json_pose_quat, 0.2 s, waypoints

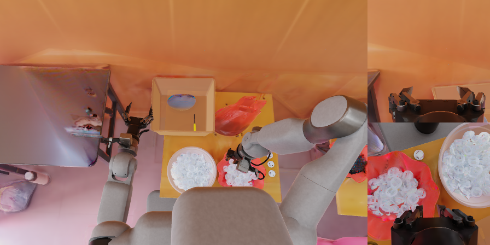R 311 -188 147, -1 16 -99, 36 92 14, 28. L 539 207 279, 96 -15 -26, -15 -99 1, 88. Camera 80 26 1328, 34 0 -94, -1 -100 0
{"right": {"position": [0.311, -0.188, 0.147], "rotation": [0.018, -0.182, -0.980, -0.077], "gripper": 0.028}, "left": {"position": [0.539, 0.207, 0.279], "rotation": [0.049, 0.790, -0.057, 0.608], "gripper": 0.088}}

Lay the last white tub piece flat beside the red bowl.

{"right": {"position": [0.301, -0.138, 0.147], "rotation": [-0.001, -0.201, -0.977, -0.077], "gripper": 0.027}}
